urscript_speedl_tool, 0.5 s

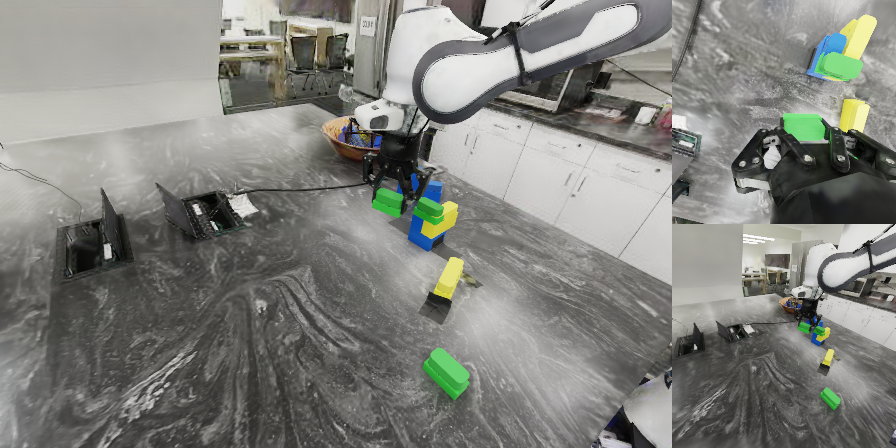R 127 353 578, -1 100 2, 82 2 -57, 63. Camera 488, 2 58 82, 100 -4 0

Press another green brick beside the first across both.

speedl(in_tool([0.197, 0.067, -0.044, 0.00, 0.01, 0.35]), a=5)
rq_move(189)
